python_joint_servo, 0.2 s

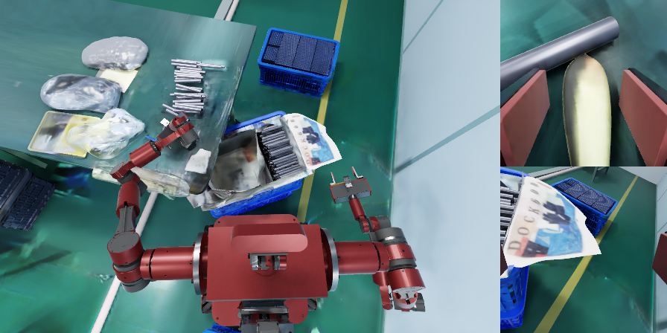R joints 73 -65 -81 -127 18 43 -8, 382 -413 -20, 93 2 -38, 14 -95 28, 92. L joints -139 -70 153 -94 -20 112 -104, 615 425 26, 34 43 -84, 79 -62 0, 43. Camera 1 35 1124, 35 0 -94, -3 -100 -1
right.servo_j([1.283, -1.139, -1.418, -2.224, 0.322, 0.759, -0.140])
right.gripper.move(0.092)
left.servo_j([-2.428, -1.221, 2.669, -1.645, -0.344, 1.948, -1.811])
left.gripper.move(0.043)

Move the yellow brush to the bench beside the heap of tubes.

right.servo_j([1.273, -1.136, -1.417, -2.221, 0.322, 0.747, -0.139])
left.servo_j([-2.422, -1.214, 2.669, -1.653, -0.341, 1.940, -1.807])
left.gripper.move(0.041)
